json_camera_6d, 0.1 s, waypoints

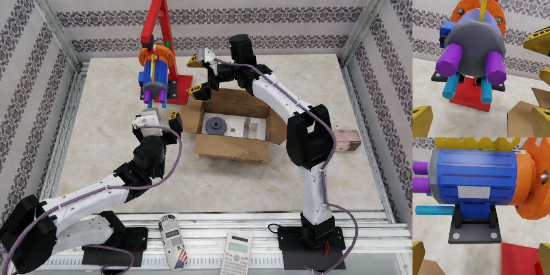R -51 -189 914, -97 9 23, 1 -92 39, 92. L -140 -66 861, -1 -83 56, 98 -12 -16, 78. Camera 956, -2 -49 -87
{"right": {"position": [-0.051, -0.189, 0.914], "rotation": [-0.250, -0.383, -0.889, 0.011, -0.919, 0.393], "gripper": 0.092}, "left": {"position": [-0.140, -0.066, 0.861], "rotation": [-0.201, -0.551, -0.810, 0.979, -0.124, -0.159], "gripper": 0.078}}

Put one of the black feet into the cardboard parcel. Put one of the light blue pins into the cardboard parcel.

{"right": {"position": [-0.063, -0.174, 0.942], "rotation": [-0.351, -0.396, -0.848, -0.009, -0.905, 0.426], "gripper": 0.093}, "left": {"position": [-0.136, -0.063, 0.866], "rotation": [-0.344, -0.484, -0.804, 0.939, -0.197, -0.283], "gripper": 0.056}}
